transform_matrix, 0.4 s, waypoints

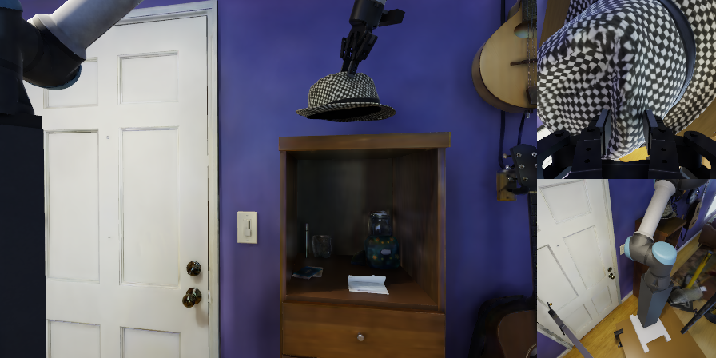R 609 -488 195, 13 37 -92, -61 -70 -37, 28. Camera -145 -714 -93, 84 54 -1, 54 -84 0
matrix: 0.784 -0.608 0.126 0.609 -0.606 -0.704 0.370 -0.488 -0.136 -0.367 -0.920 0.195; gripper: 0.028

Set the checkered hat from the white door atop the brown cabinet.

matrix: 0.783 -0.609 0.126 0.608 -0.606 -0.703 0.371 -0.487 -0.137 -0.367 -0.920 0.142; gripper: 0.012
